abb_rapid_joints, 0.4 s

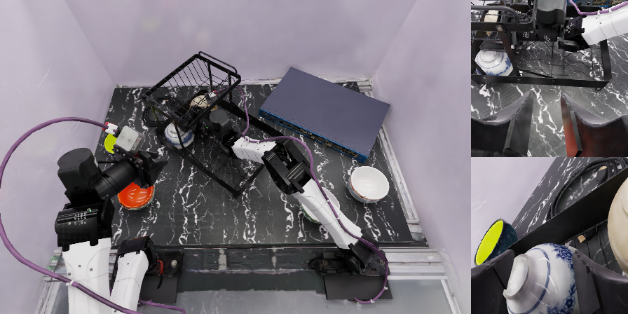R joints 44 160 122 37 -8 45, 496 242 82, 61 79 -2, 56 -45 -70, 63. L joints 10 33 49 -38 43 15, 209 232 285, 79 -54 -27, -56 -83 0, 31. Camera -126 25 850, 51 2 -86, 0 -100 -2
T_ROB_R: MoveAbsJ [43.7,159.9,121.6,37.0,-8.3,44.9], vmax, fine, tool0;
T_ROB_R: g_MoveTo 62.8;
T_ROB_L: MoveAbsJ [10.4,32.7,49.3,-38.2,43.2,14.8], vmax, fine, tool0;
T_ROB_L: g_MoveTo 30.5;

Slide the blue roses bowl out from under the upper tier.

T_ROB_R: MoveAbsJ [41.8,153.7,110.4,40.7,-12.1,47.0], vmax, fine, tool0;
T_ROB_L: g_MoveTo 30.4;
